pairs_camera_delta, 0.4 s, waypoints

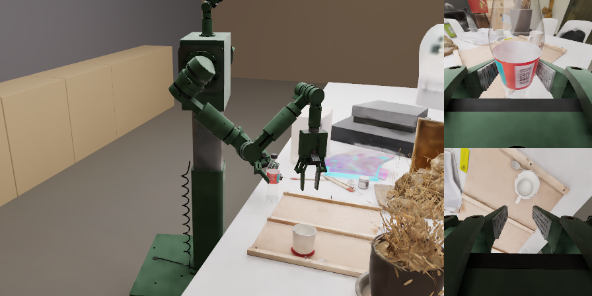R 325 142 1695, -1 94 34, -99 4 -14, 46. L 235 139 2049, 43 63 -64, -88 16 -44, 59. Base. Camera 959, 0 -94 -34

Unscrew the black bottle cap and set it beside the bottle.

R: position x=+16 y=-47 z=+33 rotation rx=-0.2 ry=+13.5 rz=+5.2 grip=+2 | L: position x=+25 y=-36 z=-32 rotation rx=+0.4 ry=-0.1 rz=+0.4 grip=-9 | base forward=+0 left=+0 turn_left=-0.1
